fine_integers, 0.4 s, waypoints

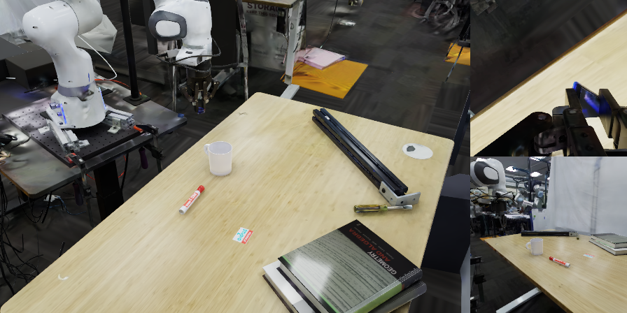R 313 235 130, 1 -2 -100, 41 91 -1, 21. Camera 1253 -630 792, -56 61 -56, 74 67 0
31302,23531,13045,6488,30576,-282,2150

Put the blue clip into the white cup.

47274,16015,12043,11840,29123,-37,0
